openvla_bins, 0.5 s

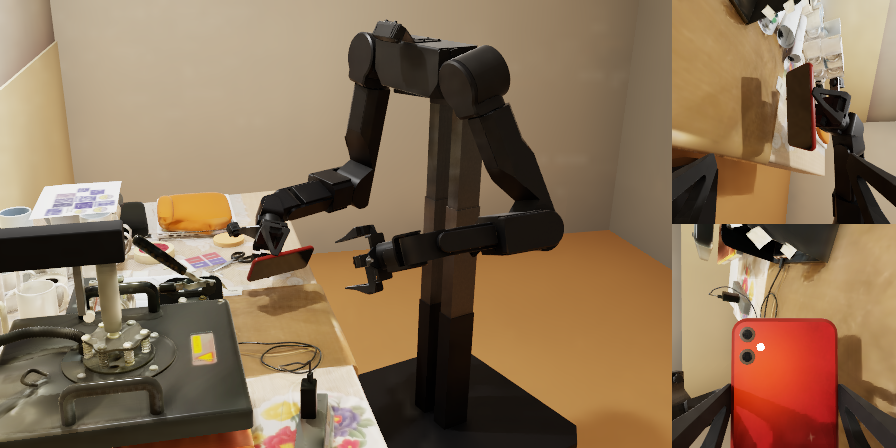R -154 91 1784, 8 73 -68, -31 67 68, 79. L 22 88 1666, -85 21 49, -21 -98 5, 100. Base. Camera 798, 0 -94 -34

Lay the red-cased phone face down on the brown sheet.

127 142 127 181 102 165 168 142 132 115 114 127 120 255 128 128 128
